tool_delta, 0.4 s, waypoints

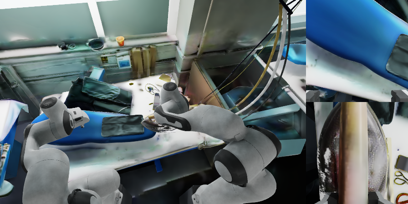R 82 936 547, 0 100 1, -21 -1 98, 29. L -440 874 412, -1 100 3, 87 0 50, 78. Camera 1210, 0 82 57, 100 0 0

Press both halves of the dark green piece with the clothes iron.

R657535501501500514471 L500500500
